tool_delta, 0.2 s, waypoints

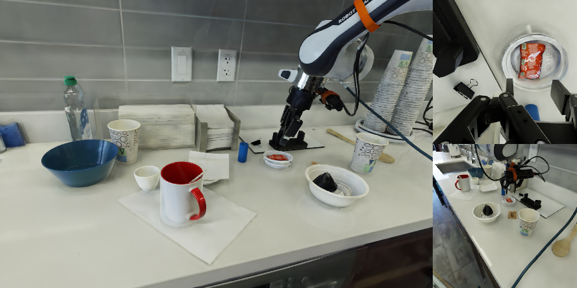R 232 311 710, -20 98 4, -9 2 -100, 44. Camera 395, 3 44 90, 100 -8 0

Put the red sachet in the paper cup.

R499503500500500500499
